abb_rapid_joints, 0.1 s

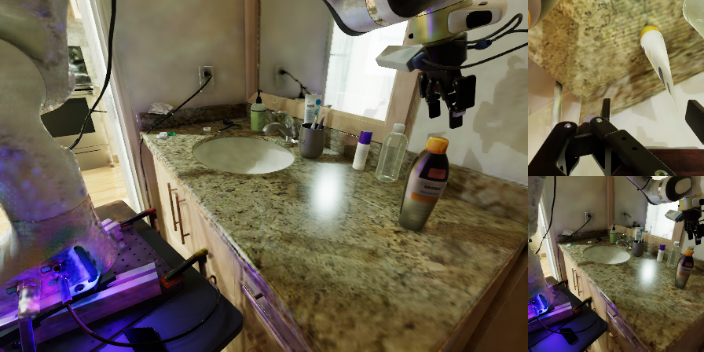R joints -36 26 4 -93 -9 140 20, 640 -426 202, 26 -25 -93, 74 67 3, 72. Camera -17 -506 327, 66 61 -45, 68 -73 2
MoveAbsJ [-36.3,26.1,4.0,-92.6,-8.5,140.1,19.9], vmax, fine, tool0;
g_MoveTo 71.6;

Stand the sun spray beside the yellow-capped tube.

MoveAbsJ [-30.9,16.2,-3.2,-103.7,-15.6,136.8,43.8], vmax, fine, tool0;
g_MoveTo 71.9;
